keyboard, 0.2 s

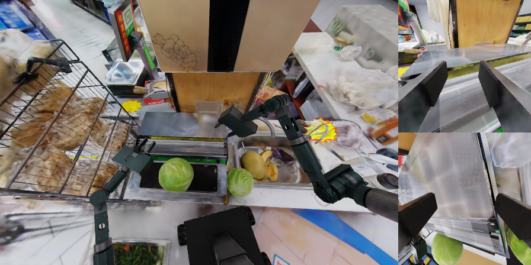R 112 587 359, -43 88 20, 79 48 -38, 79. L -266 587 294, 40 17 90, 91 0 -41, 41. Base. Camera 806, -2 86 51, 100 3 0

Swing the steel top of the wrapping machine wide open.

R> r7 w1 x1 L> x1
